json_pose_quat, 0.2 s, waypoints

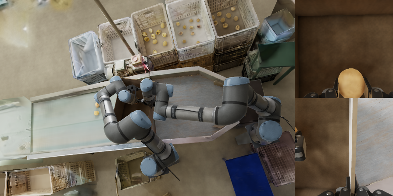R 389 260 193, -17 21 -96, -45 -89 -12, 5. L 502 382 88, 14 3 -99, -45 -89 -9, 40. Camera -1 -4 1607, 30 18 -94, -27 -93 -27
{"right": {"position": [0.389, 0.260, 0.193], "rotation": [0.086, -0.965, 0.222, 0.110], "gripper": 0.005}, "left": {"position": [0.502, 0.382, 0.088], "rotation": [0.031, -0.969, 0.237, -0.063], "gripper": 0.040}}

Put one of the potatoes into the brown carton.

{"right": {"rotation": [0.086, -0.965, 0.222, 0.109], "gripper": 0.000}, "left": {"position": [0.501, 0.383, 0.082], "gripper": 0.060}}
